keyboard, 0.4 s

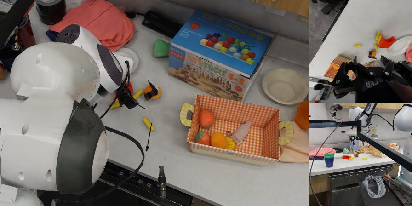R -75 919 637, 35 92 17, -43 0 90, 88. Camera 1060, 0 84 55, 100 0 0

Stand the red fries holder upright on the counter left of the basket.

> a7 f8 w15 i1 e2 l2
